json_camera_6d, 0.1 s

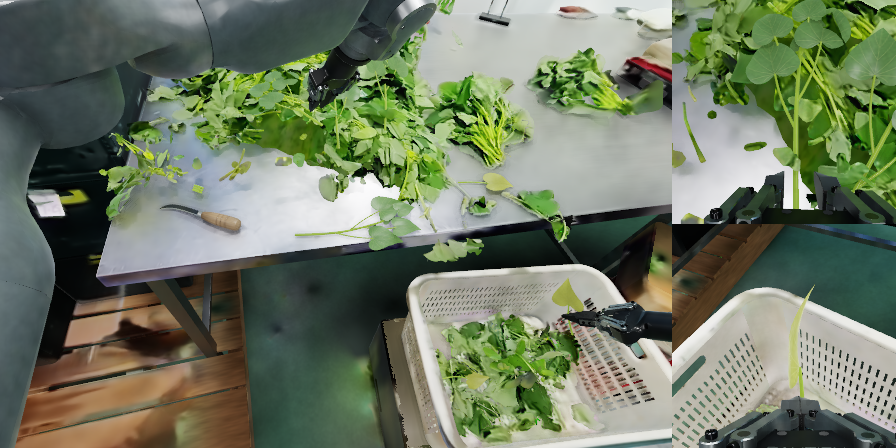R 481 193 677, -54 12 83, 73 -41 54, 1. L -38 -235 647, -35 18 92, 82 -41 40, 24. Camera 556, 7 -62 -78
{"right": {"position": [0.481, 0.193, 0.677], "rotation": [-0.408, -0.903, -0.133, 0.735, -0.411, 0.540], "gripper": 0.001}, "left": {"position": [-0.038, -0.235, 0.647], "rotation": [-0.449, -0.893, -0.001, 0.820, -0.413, 0.397], "gripper": 0.024}}

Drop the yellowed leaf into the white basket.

{"right": {"position": [0.488, 0.198, 0.679], "rotation": [-0.408, -0.904, -0.131, 0.738, -0.411, 0.536], "gripper": 0.002}, "left": {"position": [-0.038, -0.235, 0.647], "rotation": [-0.448, -0.894, 0.000, 0.821, -0.411, 0.396], "gripper": 0.025}}
